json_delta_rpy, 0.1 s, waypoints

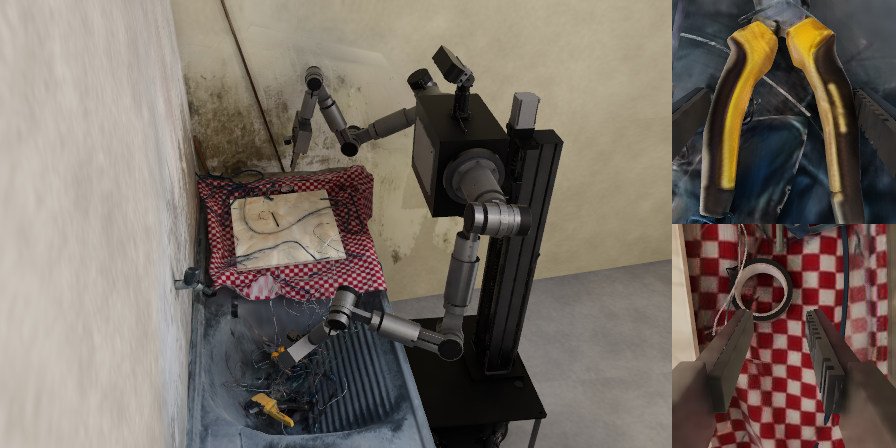R 441 -393 108, 26 0 -97, 0 -100 0, 26. L 496 288 -106, 40 -45 -80, -74 -67 0, 67. Camera 497 1559 1202, -9 -82 -56, -99 10 0

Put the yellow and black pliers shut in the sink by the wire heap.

{"right": {"rotation": {"roll": 0.2, "pitch": -0.1, "yaw": 0.2}, "grip": 0.29}, "left": {"position": {"x": 0.1, "y": 0.4, "z": -0.2}, "rotation": {"roll": -0.1, "pitch": -0.2, "yaw": 0.0}, "grip": 0.88}}
